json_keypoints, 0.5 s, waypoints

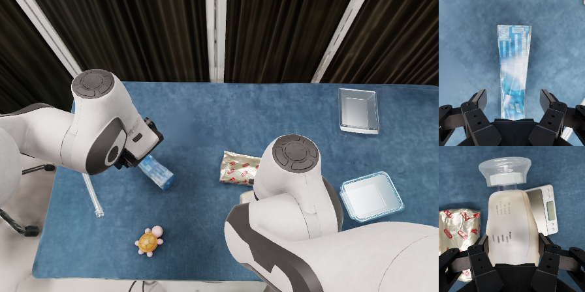R 350 -136 100, -3 1 -100, -99 12 3, 60. L 494 184 90, 0 1 -100, -75 66 0, 72. Camera 193 -24 856, 38 -1 -92, -2 -100 0
{"right": {"points": [352.9, -137.5, 219.7, 389.6, -140.9, 98.6, 310.0, -130.9, 100.8]}, "left": {"points": [493.7, 183.2, 210.1, 459.7, 214.4, 90.2, 528.6, 153.3, 90.1]}}

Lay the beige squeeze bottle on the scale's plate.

{"right": {"points": [337.8, -129.0, 177.5, 372.8, -132.5, 57.6, 303.3, -124.4, 57.5]}, "left": {"points": [493.7, 183.3, 210.0, 459.8, 214.4, 90.1, 528.4, 153.5, 90.0]}}
